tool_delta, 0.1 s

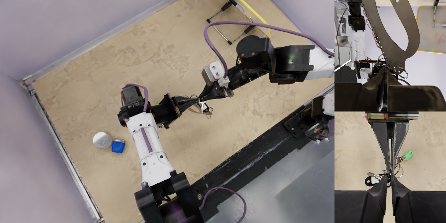R 107 606 196, -82 48 -32, -37 -1 93, 7. L 82 620 187, 84 43 33, -38 2 92, 2. Camera 809, 0 97 24, 100 0 0

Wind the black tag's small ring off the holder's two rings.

R504500497501510501500 L499499501501500501498
